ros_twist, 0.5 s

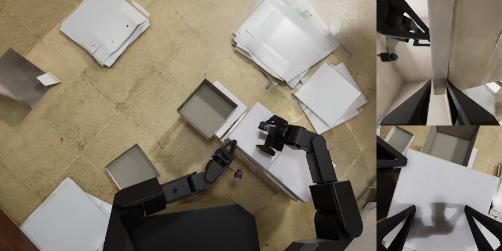R 453 -375 327, 22 42 -88, 86 -52 -4, 99. L 437 -250 316, 70 -71 -12, -4 13 -99, 29. Camera 386 -62 1416, 13 -2 -99, -14 -99 0

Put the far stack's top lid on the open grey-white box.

right_twist: {linear: {x: -0.001, y: 0.003, z: 0.001}, angular: {x: 0.00, y: 0.00, z: 0.00}}
right_gripper: {position: 0.100}
left_twist: {linear: {x: -0.067, y: 0.069, z: 0.011}, angular: {x: 0.00, y: -0.01, z: -0.01}}
left_gripper: {position: 0.036}
